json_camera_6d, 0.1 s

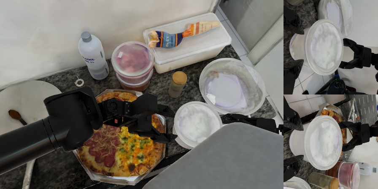R 244 120 644, -87 2 50, 22 -89 41, 58. L 108 104 645, 83 23 51, -1 91 -41, 58. Camera 754, 0 -41 -91
{"right": {"position": [0.244, 0.120, 0.644], "rotation": [-0.450, -0.462, -0.764, 0.216, -0.887, 0.408], "gripper": 0.058}, "left": {"position": [0.108, 0.104, 0.645], "rotation": [0.560, -0.338, -0.757, -0.005, 0.912, -0.411], "gripper": 0.058}}

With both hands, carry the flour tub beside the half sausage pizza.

{"right": {"position": [0.234, 0.121, 0.638], "rotation": [-0.421, -0.453, -0.786, 0.197, -0.891, 0.408], "gripper": 0.055}, "left": {"position": [0.118, 0.110, 0.639], "rotation": [0.539, -0.339, -0.771, -0.024, 0.909, -0.416], "gripper": 0.055}}
